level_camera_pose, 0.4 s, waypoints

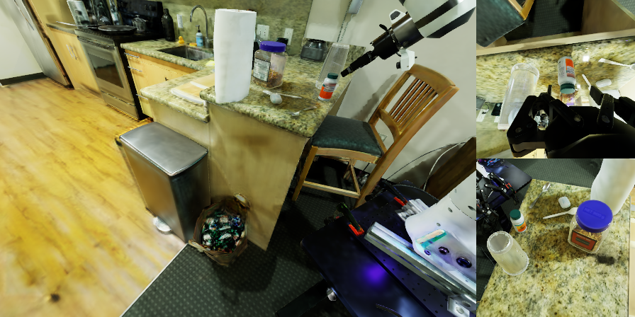R 430 199 774, -48 77 43, -68 -1 -74, 80. Camera 319, 4 65 76, 100 -6 0
R607550444452577543432499426080

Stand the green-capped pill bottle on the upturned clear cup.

R599565452452576543432499426080
